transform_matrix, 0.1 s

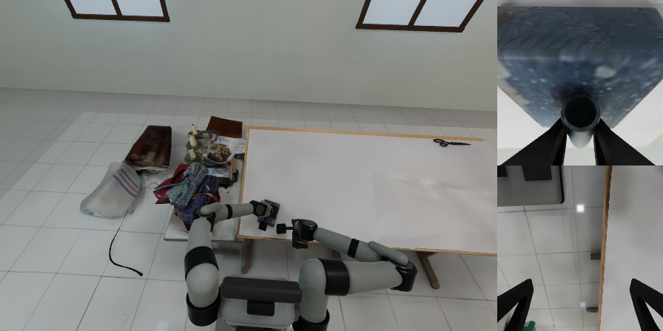R 299 -207 246, -1 -2 -100, 100 -8 0, 89. L 495 -84 164, 50 -16 -85, 32 95 1, 23. Camera -91 33 1250, 65 1 -76, 2 -100 1
right matrix: 0.081 0.997 -0.006 0.299 0.996 -0.081 -0.023 -0.207 -0.024 -0.005 -1.000 0.246; gripper: 0.089
left matrix: -0.806 0.324 0.496 0.495 0.279 0.946 -0.164 -0.084 -0.523 0.006 -0.853 0.164; gripper: 0.023

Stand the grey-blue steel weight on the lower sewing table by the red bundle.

left matrix: -0.804 0.325 0.498 0.501 0.280 0.946 -0.165 -0.089 -0.525 0.006 -0.851 0.182; gripper: 0.000
